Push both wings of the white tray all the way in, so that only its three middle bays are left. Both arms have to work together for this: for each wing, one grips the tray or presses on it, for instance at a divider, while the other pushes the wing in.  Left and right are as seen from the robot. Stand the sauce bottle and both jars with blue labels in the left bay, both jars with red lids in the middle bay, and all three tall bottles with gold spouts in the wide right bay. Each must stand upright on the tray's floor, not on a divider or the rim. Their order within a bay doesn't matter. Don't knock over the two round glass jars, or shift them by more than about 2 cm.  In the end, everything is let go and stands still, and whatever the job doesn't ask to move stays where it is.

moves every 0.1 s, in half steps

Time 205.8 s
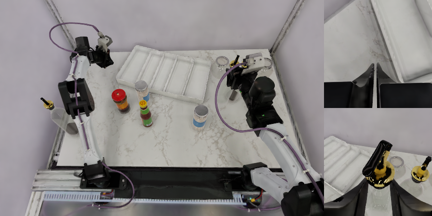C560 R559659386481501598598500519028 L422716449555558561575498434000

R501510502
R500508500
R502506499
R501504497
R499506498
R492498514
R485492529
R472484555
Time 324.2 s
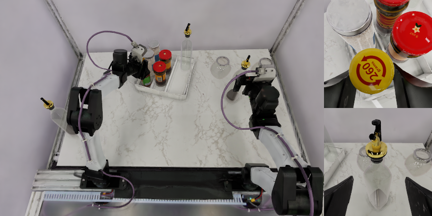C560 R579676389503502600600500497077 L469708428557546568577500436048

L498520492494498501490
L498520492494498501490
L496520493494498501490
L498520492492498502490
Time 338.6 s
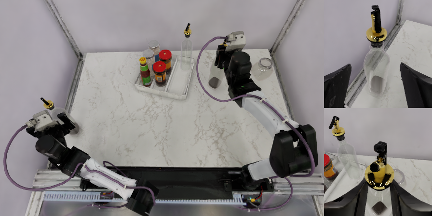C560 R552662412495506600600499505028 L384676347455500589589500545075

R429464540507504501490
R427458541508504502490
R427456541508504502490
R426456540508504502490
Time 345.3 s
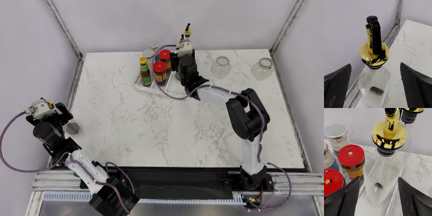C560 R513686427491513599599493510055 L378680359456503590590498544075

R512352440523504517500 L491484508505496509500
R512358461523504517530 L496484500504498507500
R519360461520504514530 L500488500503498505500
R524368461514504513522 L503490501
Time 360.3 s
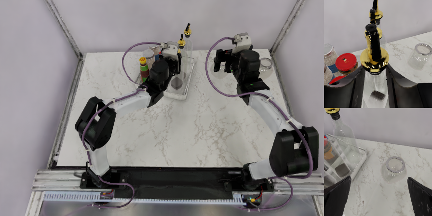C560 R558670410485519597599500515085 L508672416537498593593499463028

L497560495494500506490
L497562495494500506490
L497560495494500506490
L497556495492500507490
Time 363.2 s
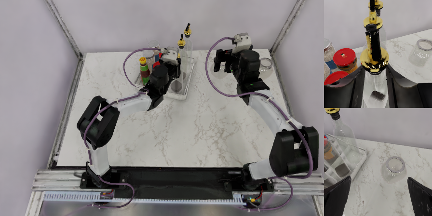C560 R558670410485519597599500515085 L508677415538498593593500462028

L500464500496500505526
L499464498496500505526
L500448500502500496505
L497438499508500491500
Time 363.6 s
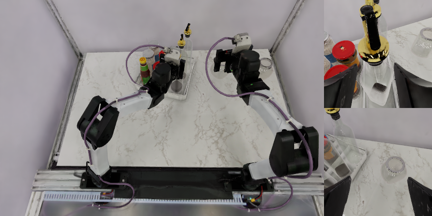C560 R558670410485519597599500515085 L508682415538509592592504462055

L497434499512500489500
L498428501514500485500
L499422503516500484500
L491422484516500484500
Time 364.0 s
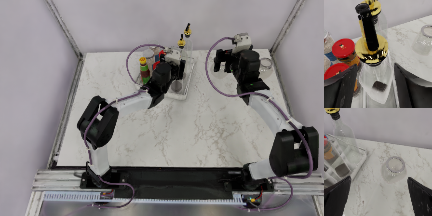C560 R558670410485519597599500515085 L508682415538510592592504462055

L484426463516500484500
L474430441513500486500
L467446426508498491500
L471462441504498495500
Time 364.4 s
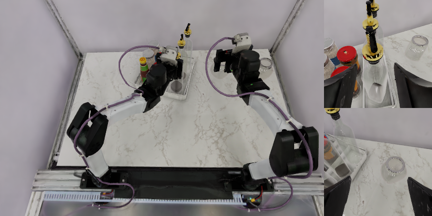C560 R558670410485519597599500515085 L506670407540501592592501460055

L474470457
L472474463498496501529
L470478455495494503529
L465478439493496504521
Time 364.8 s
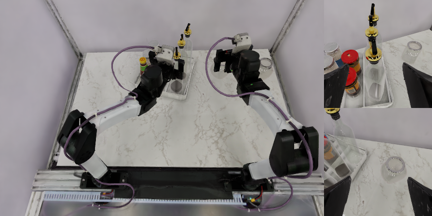C560 R558670410485519597599500515085 L503661401540497592592500460083

L462476429493496504500
L461488435492496507500
L465502446492494507500
L476526470489494509500
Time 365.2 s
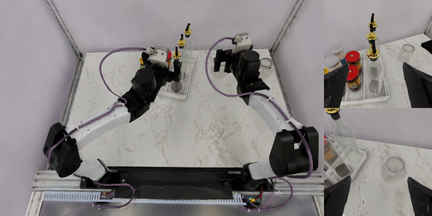C560 R558670410485519597599500515085 L499650391540495592592498460083

L483544487490494510500
L489550497490496510500
L491546500492496509500
L493540499492496507500
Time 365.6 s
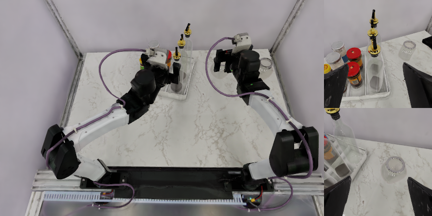C560 R558670410485519597599500515085 L499652390539497592592500461083

L493534499492496507500
L493530499494498506500
L497520499
L498510501
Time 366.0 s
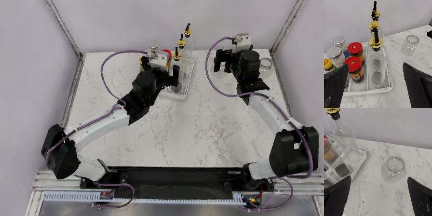C560 R558670410485519597599500515085 L498657389538501592592501462083

hold
hold
hold
hold
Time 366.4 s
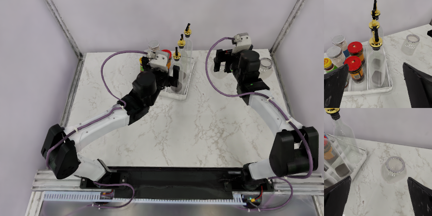C560 R558670410485519597599500515085 L498657389538501592592502462083

hold
hold
hold
hold
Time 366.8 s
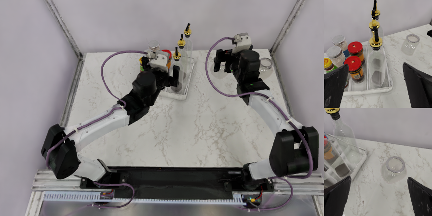C560 R558670410485519597599500515085 L498657389538501592592502462083

hold
hold
hold
hold
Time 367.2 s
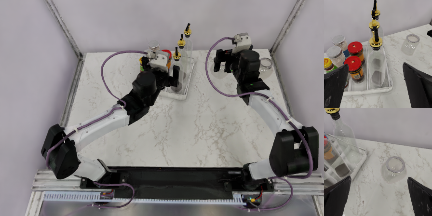C560 R558670410485519597599500515085 L498657389538501592592502462083

hold
hold
hold
hold
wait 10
done
